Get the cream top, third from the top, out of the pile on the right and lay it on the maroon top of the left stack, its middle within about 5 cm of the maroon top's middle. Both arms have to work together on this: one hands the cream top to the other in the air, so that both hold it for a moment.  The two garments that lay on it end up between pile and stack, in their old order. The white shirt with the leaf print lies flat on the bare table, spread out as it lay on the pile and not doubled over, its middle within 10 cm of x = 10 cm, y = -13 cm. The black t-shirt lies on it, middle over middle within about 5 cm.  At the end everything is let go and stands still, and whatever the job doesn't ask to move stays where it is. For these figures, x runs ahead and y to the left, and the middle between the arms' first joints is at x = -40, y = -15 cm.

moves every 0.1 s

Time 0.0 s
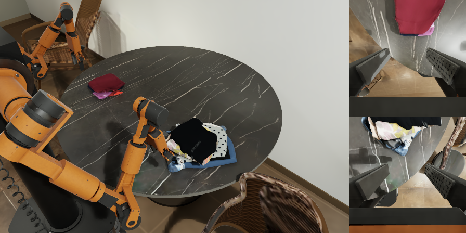C542 R488717427516597518570501429072e458698370 L366715583497600496565499424072e326686553

R500500501500498499494 L505500496499500499500
R500500503500497499494 L511499493499499497500
R500500504499497499495 L512499492499499497500
R500500504499496498500 L512499493498499497500
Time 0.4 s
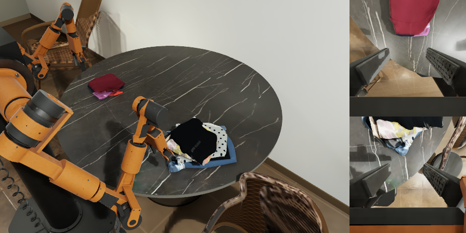C542 R488717428517597517573499432066e459698370 L370715580500600494565496424072e327686551

R500500504500496498500 L513499493498499496500
R500500504500497498500 L512499492498499496500
R500500503500497499500 L512499492498499497500
R500500503500497499500e506497496 L511499494499499498500
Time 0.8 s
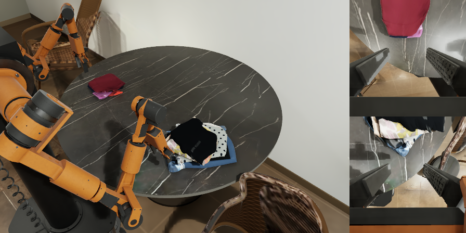C542 R488717429519597518577497436066e459698369 L374715576504600491566491425072e330686549

R500500503499497498493e506497496 L511499493499499497500
R500500503499496498493 L512499492499498497500
R500500504500496499494 L512499492498499497500
R500500504500497499500 L512499493498499496500
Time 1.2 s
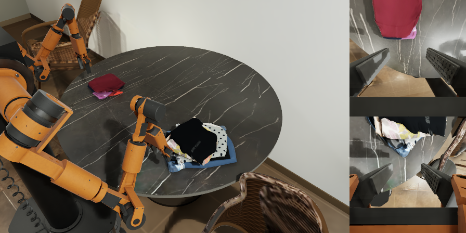C542 R488717430520596517580494441059e461697368 L379714573508599489566487426072e332687546

R500500503499497498500 L513499493499499496500
R500500504499496498500 L512499492498499497500
R500500504500496499500 L512499492498499497500
R500500503500497499500 L511499494499499497500e499500501
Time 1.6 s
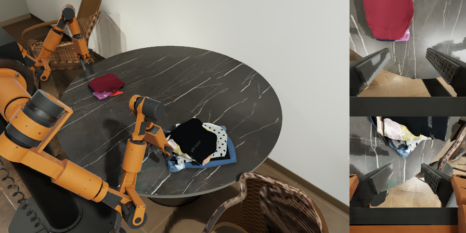C542 R488718431521596517583491445059e462696368 L383714570512598487566482427072e334687544

R500500503500497499493 L511499494499498497500e498501502
R499500504500497498493 L512499492498499497500
R499500504500497498495 L512499492498499497500
R500500504499496499500e506497497 L512499492498499497500
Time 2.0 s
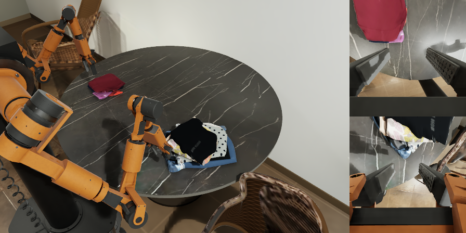C542 R488718432523596518586488451051e462696368 L389713566516597484566477429072e335687543

R500500503499496499500e507496497 L512499493498499497500
R500500503500496498500 L512499493499499497500
R500500504500497498500 L512499492499499497500e498502500
R500500504500497499500 L511500493498499497500e496502502
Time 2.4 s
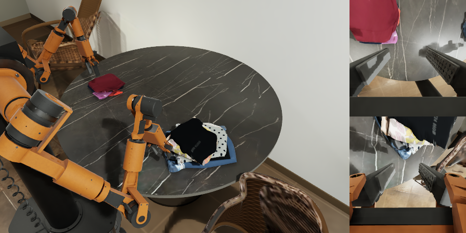C542 R488718433524595518589486456051e464695367 L394713562520596482566473430072e336687541

R500500503500497499494 L511500494498499497500
R500500503500497498494 L512499493498498497500
R500500504499496498495 L512499492498499497500
R500500504499496499500 L512499492499499497500e497502501
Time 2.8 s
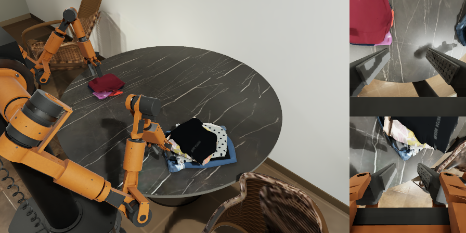C542 R488718434526595518591483462046e465695366 L398713559524595479566468432072e336687540

R500500504500497499500 L512499493499499497500e495502502
R500500503500497498500 L512499493498499496500
R500500503500496498500 L512499492498499496500
R500500503500497499500 L511499493499499497500
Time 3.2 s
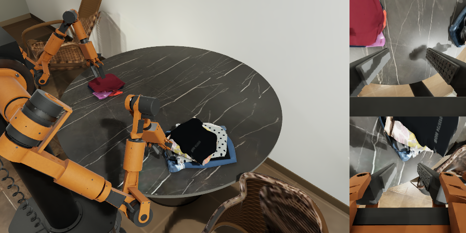C542 R489718435527595518592480467046e465694366 L403713555528593477565464433072e336688539

R500500504499497499493 L511499494498499498500e496501503
R499500504499496498493 L512500493498499497500e495501505
R499499504500497498495 L512500493499499497500
R500500504500497499500 L512499493498498497500
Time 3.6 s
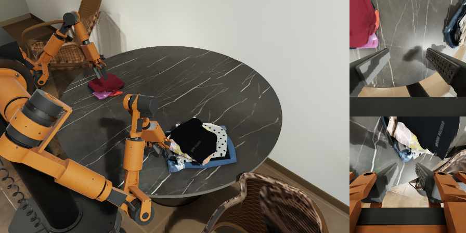C542 R488719436528594519593477473038e466694366 L408713552532591475564460435072e335689539

R500500503500496499500 L512498493498499497500
R500500503500496498500 L512499492498499497500e495502503
R500500504499496498500 L513499492498499496500e493502505
R500500504499497499500 L510500494499499497500
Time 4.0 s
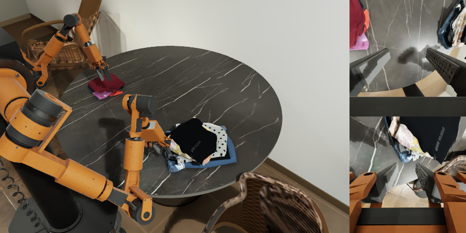C542 R488719437530594519594474479038e467694366 L412713548536589473563455437072e334689539

R500500504500497499493 L510500494499499498500
R499500503500497499493 L512499493498499497500
R500500503500497498495 L513499493498499496500e495502504
R500500504500496498500 L512499493498499497500e493502506
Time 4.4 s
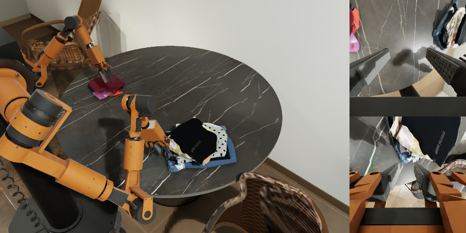C542 R489719438531593520595472484031e468693365 L417713545540587471562451438072e334690538

R500500504500496499500 L512500493498499497500
R500500504499497499500 L513499492498498497500
R499500503499497498500 L512499492498498497500
R499500503500497499500 L510499494499499497500e494501506
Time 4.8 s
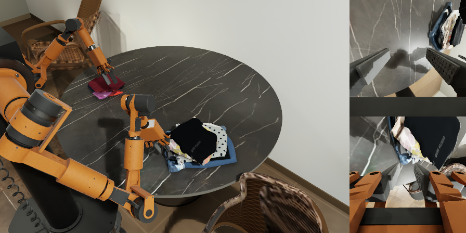C542 R489719439532593520595469490031e468693365 L422713541543584469561447441072e333691537

R500500503500497499500 L510500494499499497500e493501509
R500500504500496498500 L512500494498499497500
R500500504500496498500 L512499493498499497500
R500500504500497499500 L512499493498499497500
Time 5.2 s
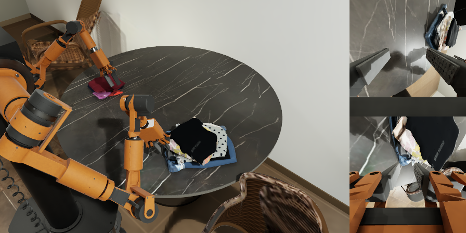C542 R489719440533592521594467496031e469692365 L426714538547582467559443443072e332691538

R500500504500497499500 L513500493498499497500e497501503
R499500504499496498500 L513499493498499497500e495501506
R499500503499496498500 L512499494499499497500
R500499503500497499500 L510499494499499497500
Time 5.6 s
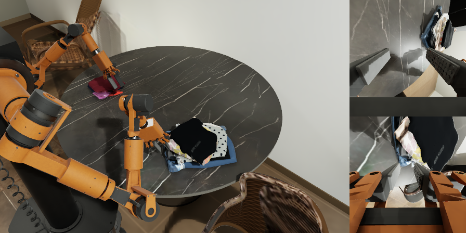C542 R489719441534591522594465502031e470692365 L431714535550580466557440444072e331692538

R500499504500497499500 L510499493498499497500
R500500504500497499500 L512500493498499497500e496501504
R500500503500496499500 L513500493498498497500e495500506
R499500503499496498500 L512499494498498497500
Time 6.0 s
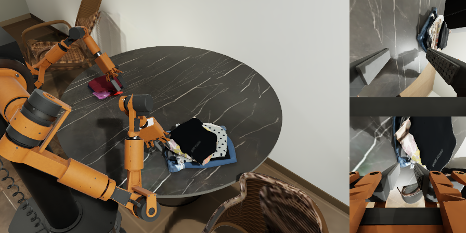C542 R489719442535591523592463508031e470692364 L436714531554576464556436447072e331692538

R499500504499497498500 L512499493498499497500
R499500504500497499500 L512500493498499497500
R500500504500496499500 L513499493498499497500e497500503
R500500503500497499500 L511499494499499497500e496500507
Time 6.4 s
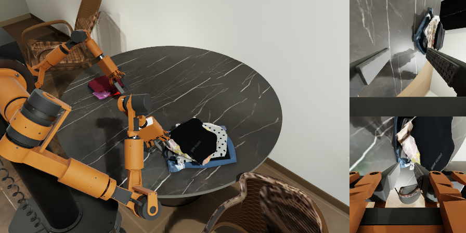C542 R489720444536590524591460513031e471691364 L441715527557573462554432450072e331693537

R500500503500497499500 L510499495499499497500
R499500504500496498500 L512500494498499497500
R499500504500496498500 L513500493498499497500
R500500504499497499500 L512499493498499497500
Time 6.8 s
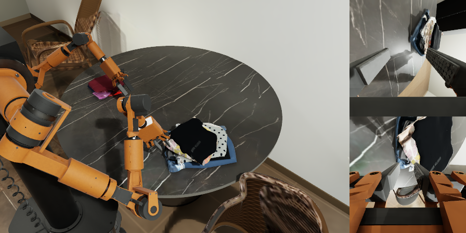C542 R489720445537589525589458519031e472691363 L445715524560570461551429452072e331693536

R500500504499497499500 L512499493498499497500e497500505
R499500504500496498500 L513500493498499497500e496500507
R499500503500496498500 L512500495499499497500
R500500503500497499500 L510499495499498497500
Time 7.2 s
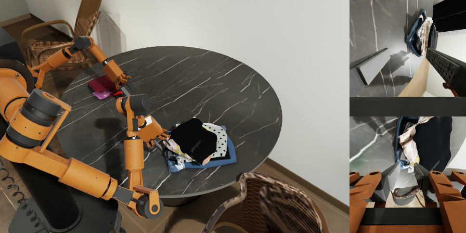C542 R489720446538589526586456525031e472690363 L450715521563567460549426454072e330693536

R500500503500497499500 L511499494498499497500
R499500504499497499500 L512500494498499497500e498499504
R499500504499496499500 L512499494498499497500e497499506
R500500504500496499500 L512500493498499497500
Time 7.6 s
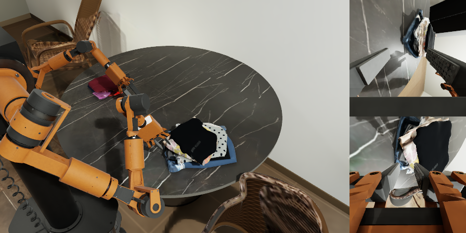C542 R489720447538588527584454530031e473690363 L455716517566563459547423457072e330694536

R500500503500497498500e496503499 L513500493498499497500
R499500504500496498500e496503501 L513500493498499496500
R498501504500496499500 L513499493498498496500e499500503
R499500503500497499500 L510499494498499498500e499498508
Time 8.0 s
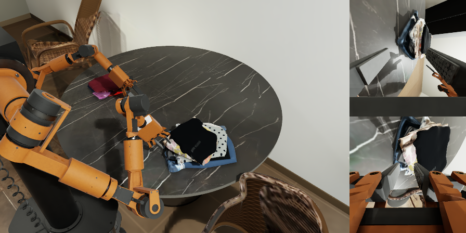C542 R490720448539588529580452536031e473690363 L459717513569559457544420460072e331694534

R500500503500497499500 L510499495499500497500
R500500504499497499500 L512500494498499497500
R499500504499497499500 L513500493498498497500
R499500504500496498500 L513499493498499497500e501498503
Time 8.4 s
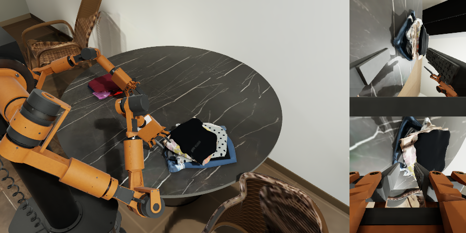C542 R490720449540587529577451541031e473689362 L464717510571555457541417462072e332694533

R500500504500496498500 L512500494498499497500e501497507
R500500503500497499500 L511502494498499497500
R499500503500497499500 L512500495498499497500
R499500503500497499500e496503501 L511499494498499497500
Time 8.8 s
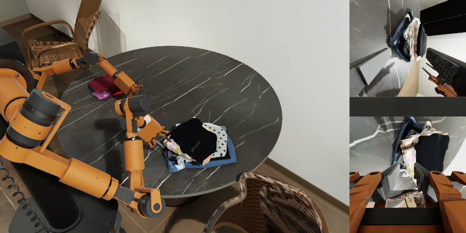C542 R490721450540586531573450546031e474689361 L469718508574551456538415465072e333693534

R499500503500497499500e496503502 L510499495498499497500e501498505
R499500503500497499500 L510499496e501497508
R500500503 L509499497499499498500
R500500503500498499500 L508499497499499497500
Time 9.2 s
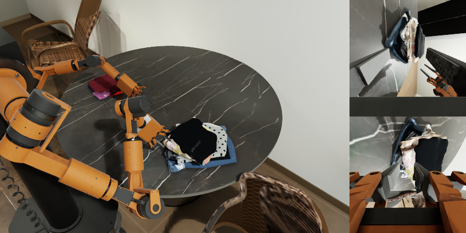C542 R490720451540586532571449548031e473690361 L472719506575549456537413467072e334693534

R499499503 L507499497
R499499502500498500500 L507499497499499499500e501496508
R499500502 L506499498499499498500e500496511
R500500502500499499500e496503502 L505500499
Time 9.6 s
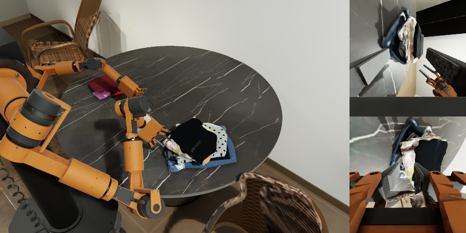C542 R490721451540586532568448552031e473689361 L474720503577546455535412468072e334692536

R500500502e495504503 L505499499499499499500
R498500502500499500500 L505498499
R499500502 L505498499499499498500e501497507
R499500502 L504498500e500496509
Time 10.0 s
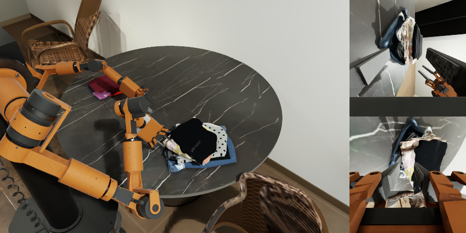C542 R490721452541585532567448553031e472690361 L476720502578544455534411470072e335691536

R499500502500499500500 L503499501
L504498500
R500500501500498499500 L504498500
L503498500
